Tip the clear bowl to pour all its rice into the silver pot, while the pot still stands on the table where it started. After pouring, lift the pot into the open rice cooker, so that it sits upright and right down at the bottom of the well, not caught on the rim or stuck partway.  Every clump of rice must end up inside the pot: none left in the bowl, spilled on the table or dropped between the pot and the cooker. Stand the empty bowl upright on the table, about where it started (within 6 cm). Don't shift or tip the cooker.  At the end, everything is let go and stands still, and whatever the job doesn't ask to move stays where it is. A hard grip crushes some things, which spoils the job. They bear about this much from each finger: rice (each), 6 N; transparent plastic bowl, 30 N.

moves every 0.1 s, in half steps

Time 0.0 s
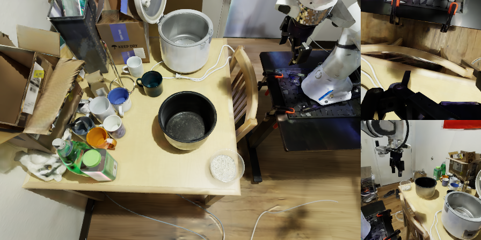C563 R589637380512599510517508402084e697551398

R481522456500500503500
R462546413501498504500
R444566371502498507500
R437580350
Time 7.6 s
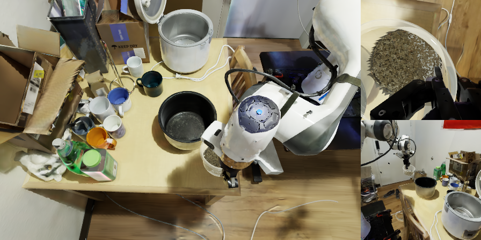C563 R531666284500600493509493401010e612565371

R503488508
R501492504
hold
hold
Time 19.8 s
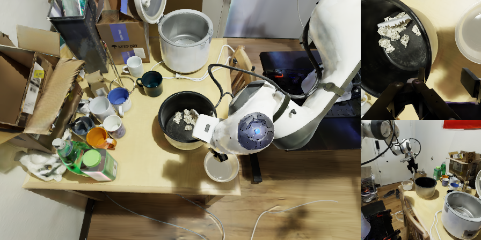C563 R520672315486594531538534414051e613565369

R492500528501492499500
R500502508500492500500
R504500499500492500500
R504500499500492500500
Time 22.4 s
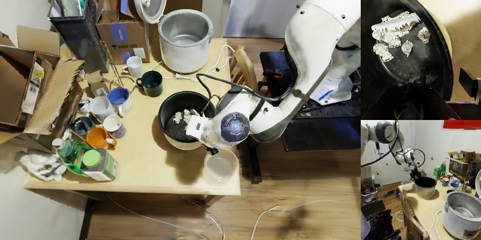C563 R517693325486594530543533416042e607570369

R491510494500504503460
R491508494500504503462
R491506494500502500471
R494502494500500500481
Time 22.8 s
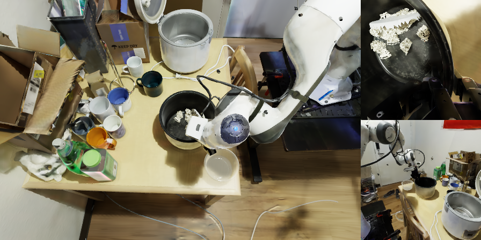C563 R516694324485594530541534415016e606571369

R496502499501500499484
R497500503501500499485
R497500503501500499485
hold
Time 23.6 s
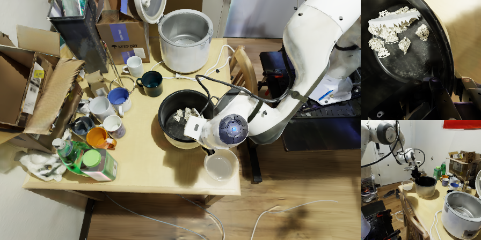C563 R515691323485594530540534415015e607570369

R509312506
R514290508
R519282512
R521286512
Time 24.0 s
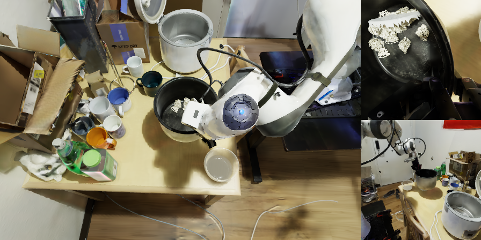C563 R513666323485594531539534415015e613564372

R523294525
R523300534
R524318568
R526332594
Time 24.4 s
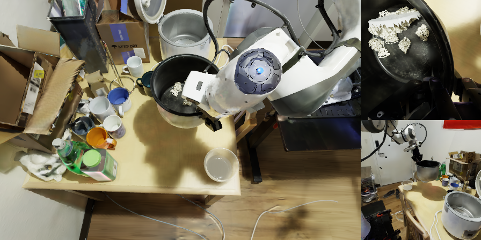C563 R513643326485594531539535415015e619558374

R528368630
R531398655
R538434671
R544460676
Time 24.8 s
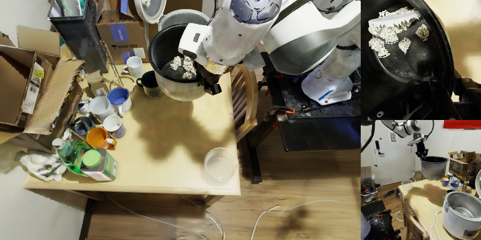C563 R512628349487594532539535415015e627552383

R547476670499494499490
R545482663496494501490
R545482655496492504490
R543480651496492504490
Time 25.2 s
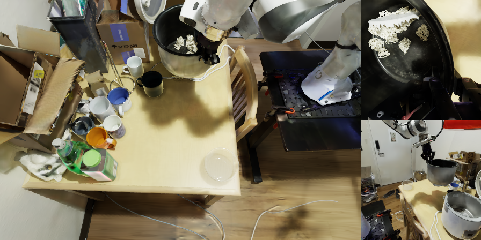C563 R514629374488594533539535415015e635548389

R542476646496492504490
R540476642496492504490
R539476638494492506490
R536476635494492506490
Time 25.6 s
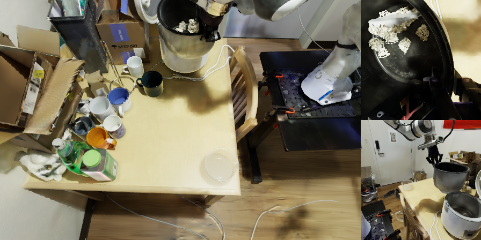C563 R516629398489594533539535415015e641546394

R533478630494492506490
R529478625494492506490
R520484617494492506490
R510488610494492506490
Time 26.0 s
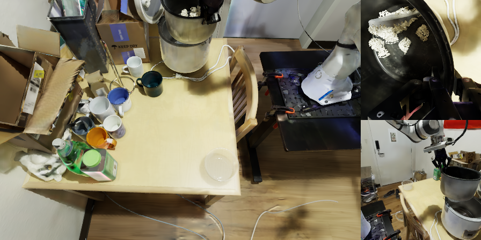C563 R518630419490594533540534415015e643545397

R500494595496492507490
R491500584496492507490
R484504565496492507490
R478506554496492507490
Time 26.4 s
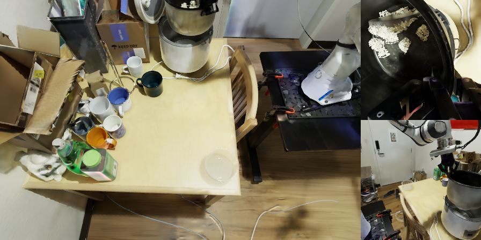C563 R518633433489594533540534415015e642545399

R484496531496494507490
R486486514496494507490
R489476500496494507490
R490468496496494507490
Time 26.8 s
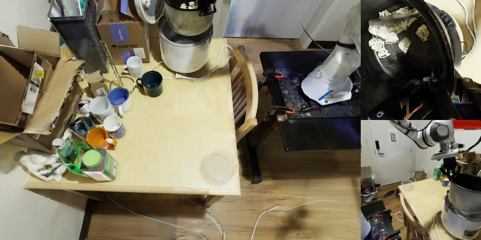C563 R517636436490594532540534415015e640546400

R490466496496494507490
R490466496496494507490
R494470497496494507490
R500478500499496504490
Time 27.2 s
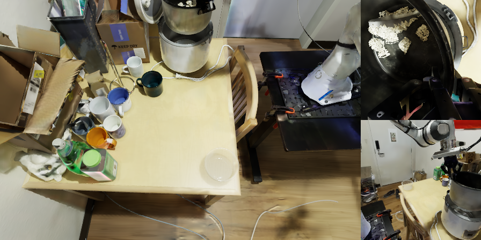C563 R515633436487594531541533415015e640546400

R506486500
R507496501
R507504498
R507508498
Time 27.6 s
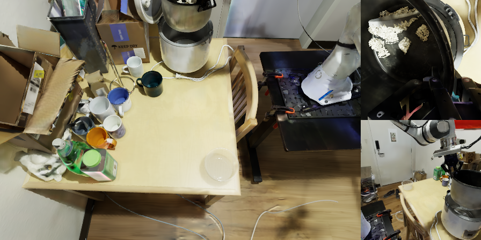C563 R515631436485594531541534415015e642545400

R507508498
R506506497
R504504499
hold
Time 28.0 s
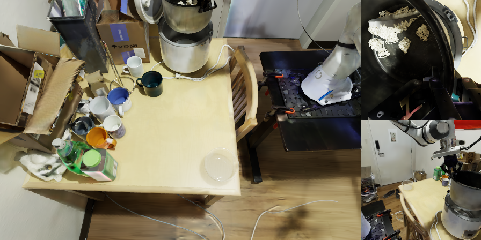C563 R516632436486594530542533415015e642545400

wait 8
R489516497497500500490
R479530496
R473548496494500500490
R469562498493500499490
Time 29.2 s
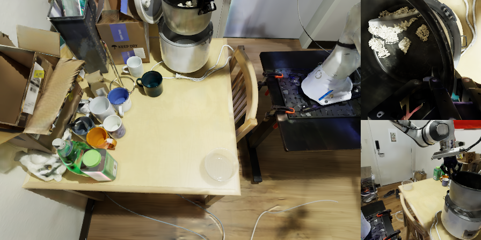C563 R515635435486595529542532415015e641546400

R473574499
R477580503
R482586505
R487588504
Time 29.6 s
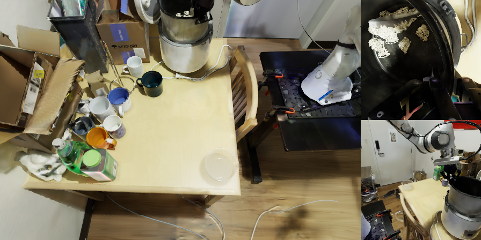C563 R513645434486595527543531415015e636547400

R490588504
R490586504
R492578506499504499490
R490572507497504497490
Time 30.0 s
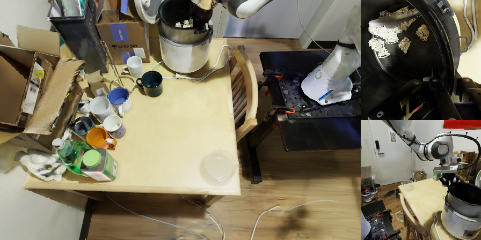C563 R513657434487596526543529415015e631549401

R492562506497504497490
R490554504494504497490
R490546504493504499490
R493540504493504499490
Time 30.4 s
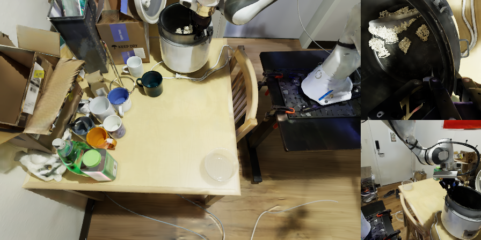C563 R513664434488596524543527414015e627551401

R493528504
R493520504
R492512503
R493510502
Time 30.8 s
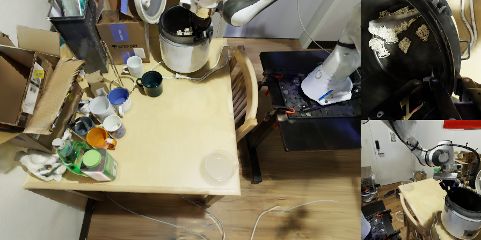C563 R513666435489597523542526413015e626551402

R493508502
R493508502
R492508503
R493506504
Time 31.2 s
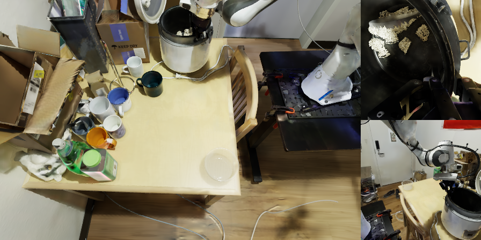C563 R513667434489597522542525413015e626551402

R493504504
R492500503
R493498502
R496498501
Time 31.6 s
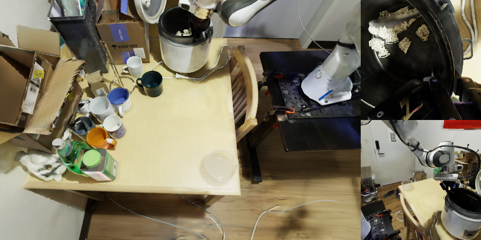C563 R512667435489597522542525413015e625552402

hold
hold
hold
R500496500501500499527
R500496500501500499527
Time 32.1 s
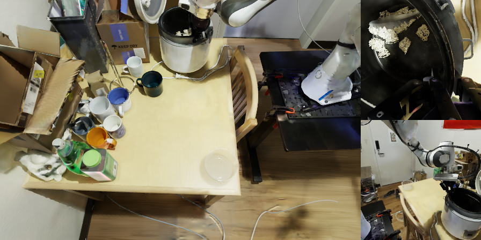C563 R512667435488597522542525413020e625552402

R500494500501500499526
R507502498501500499518
R516508498501500496509
R520510497
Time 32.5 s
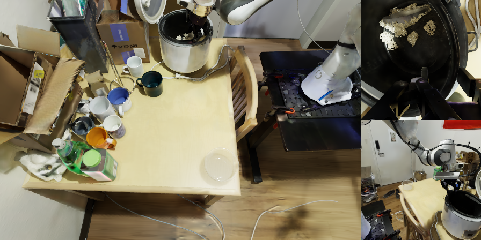C563 R510665435487596523542526413042e625552402

R522484491
R525458485
R532426475500500494540
R538406467500500494540
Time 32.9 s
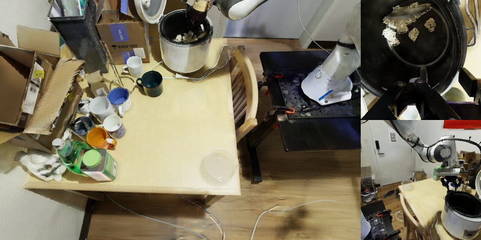C563 R509657435486596523542527413050e628550401

R546402458500502494539
R549408453498502493530
R549422453498502493521
R546432453498502493512
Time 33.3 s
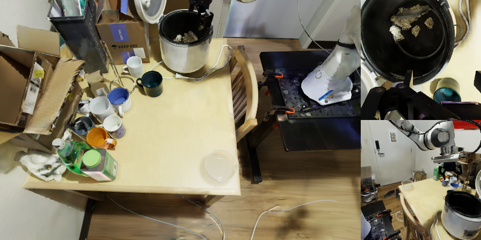C563 R512640430485596524543528414082e637547400

R539466465497504492500
R532494475496504493500
R527516484496504493500
R524528487497504492500
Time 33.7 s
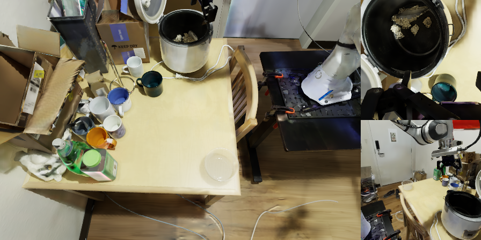C563 R514633427485596524543528414084e641546399

R524530490497504492500
R522530488497504492500
R518528490497504494500
R513522490
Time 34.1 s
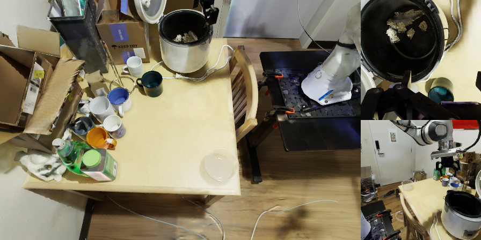C563 R516636426488597523543526413084e640546399

R508512494
R503504497
hold
hold
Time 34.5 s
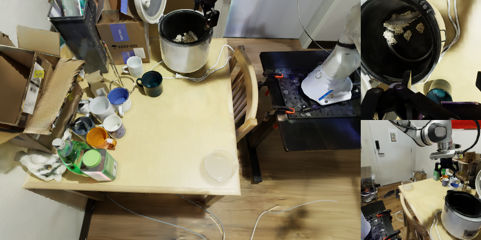C563 R517637426489597523542525413084e640546399

R499496501
hold
hold
hold
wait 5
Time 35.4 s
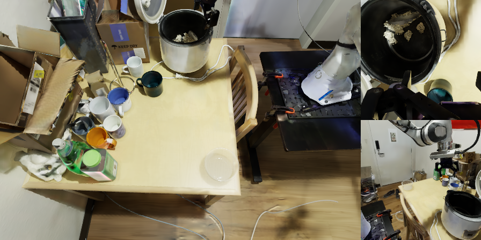C563 R517637426489597523542525413084e640546399

hold
hold
hold
hold
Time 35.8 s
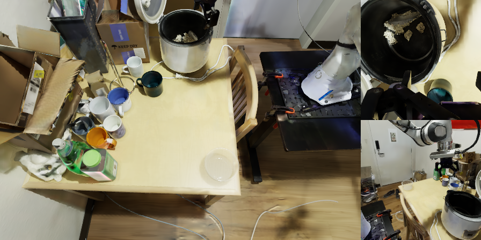C563 R517637426489597523542525413084e640546399

hold
hold
hold
hold
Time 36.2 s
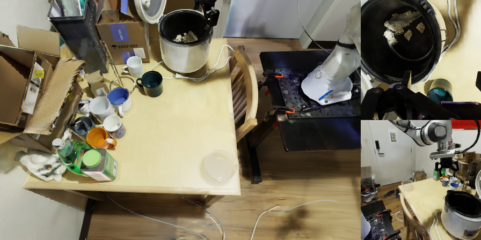C563 R517637426489597523542525413084e640546399

hold
hold
hold
hold
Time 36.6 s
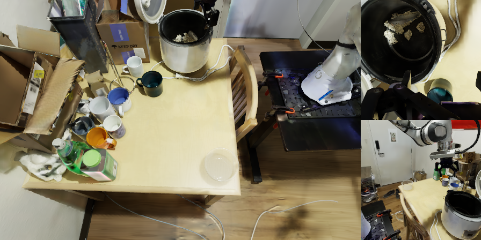C563 R517637426489597523542525413084e640546399

done
